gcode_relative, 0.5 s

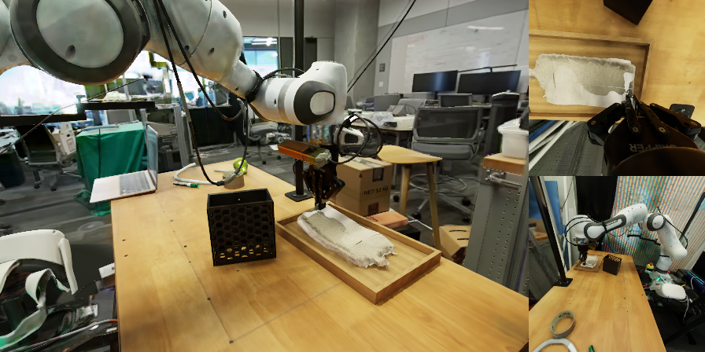R 724 170 51, -2 4 -100, -18 98 4, 9. Camera 334 -379 356, 37 87 -31, 91 -41 -5

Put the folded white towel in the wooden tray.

G91 G1 X-0.3 Y-0.1 Z-1.4 A0.2 B-0.3 C0.1 S0.4
